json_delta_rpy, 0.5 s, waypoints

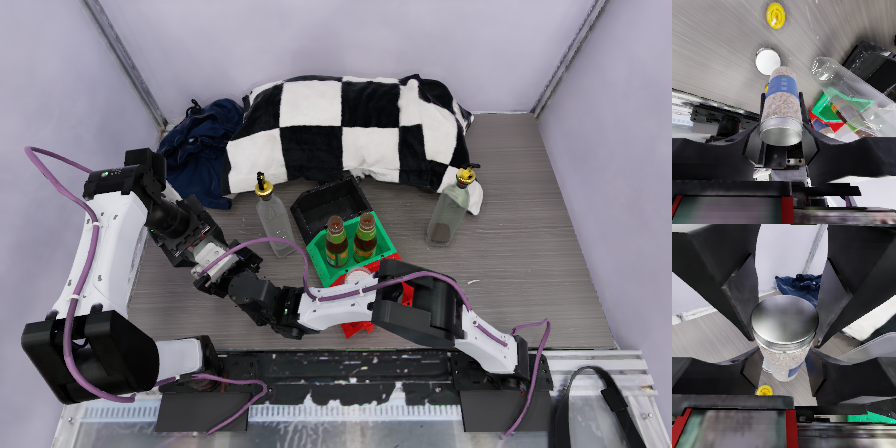R 222 277 124, 72 69 -11, 69 -68 24, 60. L 213 286 174, 15 -17 -97, 62 -75 23, 59. Camera -114 15 854, 49 2 -87, -1 -100 -3

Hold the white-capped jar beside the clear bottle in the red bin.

{"right": {"position": {"x": -1.8, "y": 1.2, "z": -0.4}, "rotation": {"roll": 0.0, "pitch": -0.2, "yaw": 0.4}, "grip": 0.47}, "left": {"position": {"x": -2.7, "y": 0.8, "z": 5.4}, "rotation": {"roll": 0.1, "pitch": 0.7, "yaw": -1.0}, "grip": 0.84}}
